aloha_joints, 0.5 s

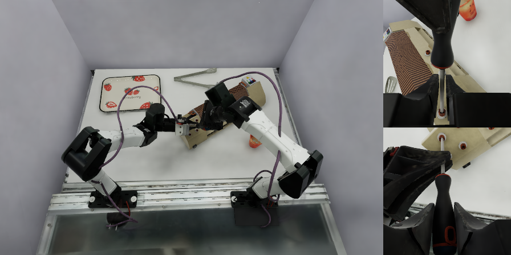R joints 41 80 83 -60 2 47, 240 -74 236, 44 33 -84, -3 -92 -38, 26. L joints -38 92 45 34 46 42, 280 -47 169, 8 -98 -16, -86 1 -51, 7. Camera -189 -6 958, 50 -3 -86, -1 -100 3
[-0.663, 1.611, 0.779, 0.588, 0.811, 0.736, 0.08, 0.708, 1.390, 1.451, -1.043, 0.037, 0.820, 0.29]

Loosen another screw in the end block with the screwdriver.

[-0.662, 1.608, 0.776, 0.586, 0.813, 0.736, 0.04, 0.810, 1.435, 1.506, -1.062, 0.142, 0.278, 0.00]
